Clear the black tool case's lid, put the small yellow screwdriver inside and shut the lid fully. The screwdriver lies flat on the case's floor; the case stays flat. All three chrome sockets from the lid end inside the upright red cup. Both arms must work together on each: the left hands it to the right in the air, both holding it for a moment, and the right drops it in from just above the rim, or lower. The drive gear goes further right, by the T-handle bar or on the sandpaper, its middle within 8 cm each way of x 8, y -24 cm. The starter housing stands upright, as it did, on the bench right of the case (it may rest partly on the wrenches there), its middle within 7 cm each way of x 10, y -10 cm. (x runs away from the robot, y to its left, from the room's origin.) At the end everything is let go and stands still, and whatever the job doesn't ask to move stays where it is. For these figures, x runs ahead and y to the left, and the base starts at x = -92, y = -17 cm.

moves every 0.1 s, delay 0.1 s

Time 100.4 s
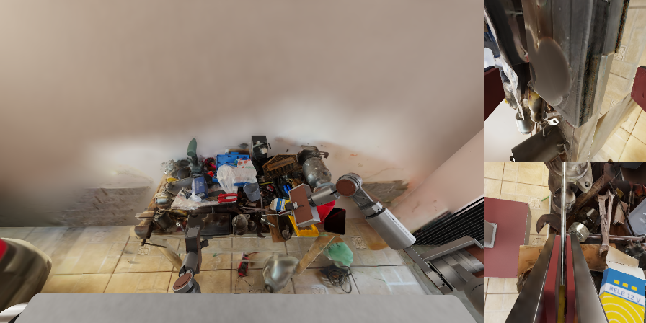C543 R543677346443581513496482598002e639641279 L444708337487562577506578438084e393662225 E500543

L477504503515497504500e481497497
L483504501514500503500e482497497
L488504499514502502500e483497497
L491506496512504501500e483497498
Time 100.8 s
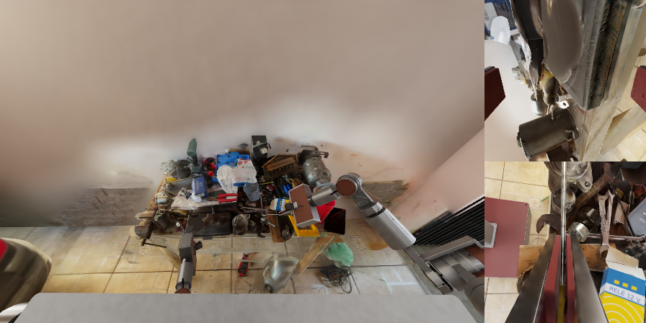C543 R543677346443581513496482598002e639641279 L436710338482543588505590457084e385661224 E500543

L495507494510505501500e484497498
L498507493509506500500e486497499
L500507493508507499500e487497499
L500507492506506500500e489497499
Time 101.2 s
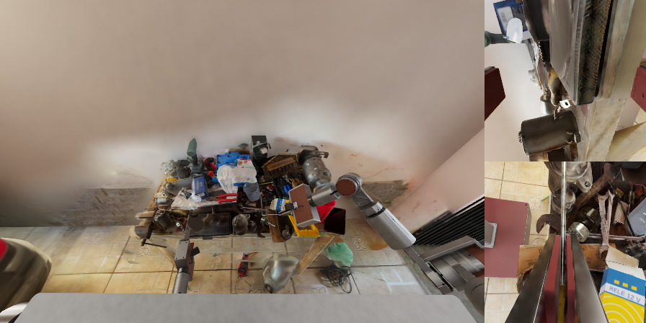C543 R543677346443581513496482598002e639641279 L434712336487530595503595470084e380660223 E500543

L500507492504505500500e492498499
L501506494502504499500e494498499
L501504497e497499499
Le499500500
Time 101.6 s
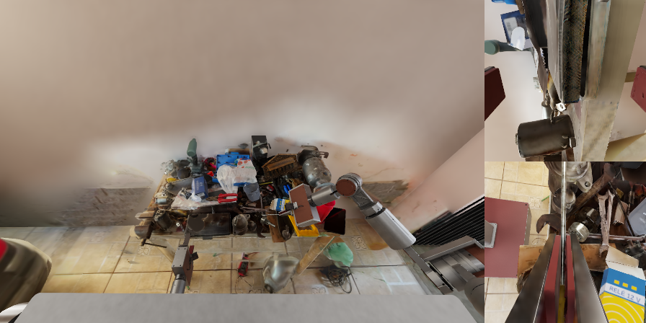C543 R543677346443581513496482598002e639641279 L435715333495524597503597476084e376659223 E500543

hold
hold
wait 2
L500500499501500500460
L500499500501500500460
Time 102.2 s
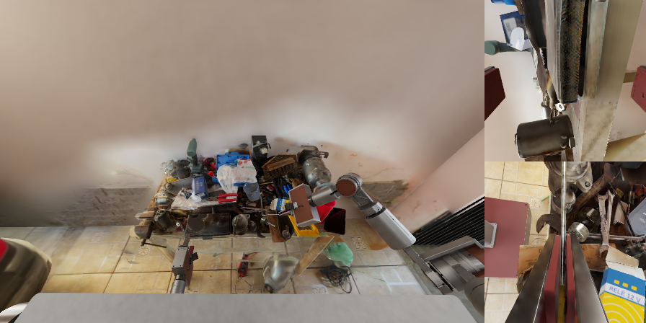C543 R543677346443581513496482598002e639641279 L435715333496524597503597476075e376659223 E500543

L500500500500500501470
L500500500500500500486
L500500500500500500494
hold
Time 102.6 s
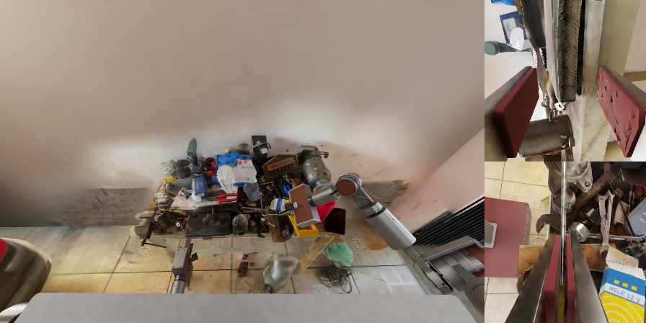C543 R543677346443581513496482598002e639641279 L434715333496524597502597476038e376659223 E500543

hold
hold
L500502505500500500489
L500503511500500500489
L500502513500500500495
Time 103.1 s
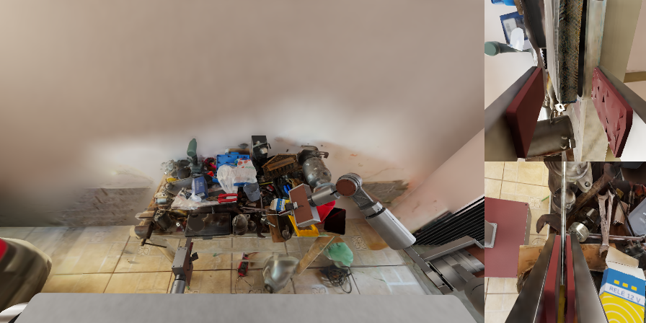C543 R543677346443581513496482598002e639641279 L434715334496523597501597477029e376659223 E500543

L500502511
L499502509
L499502509
L500502509
